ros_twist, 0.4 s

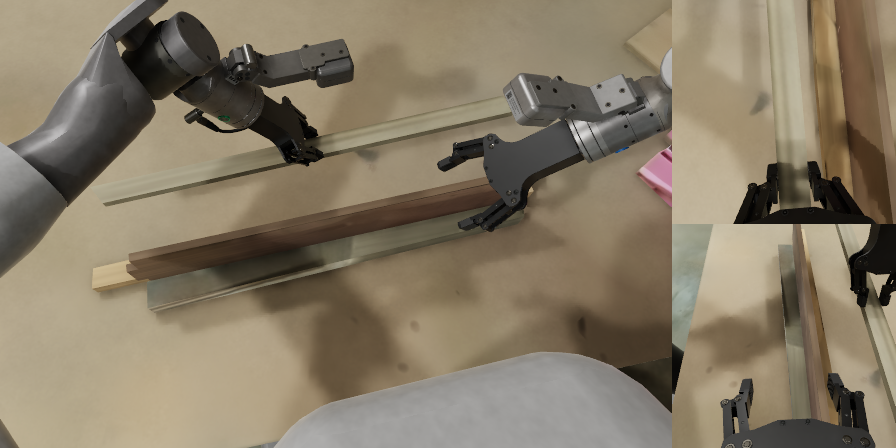R 349 -138 214, -2 80 -60, 100 3 1, 72. L 490 13 142, 2 -53 -85, -100 -5 1, 29. Camera 119 55 777, 36 -7 -93, -20 -98 0

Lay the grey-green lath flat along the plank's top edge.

right_twist: {linear: {x: 0.000, y: 0.000, z: 0.000}, angular: {x: 0.00, y: 0.00, z: 0.00}}
right_gripper: {position: 0.072}
left_twist: {linear: {x: -0.092, y: -0.012, z: 0.031}, angular: {x: 0.00, y: 0.00, z: 0.00}}
left_gripper: {position: 0.000}
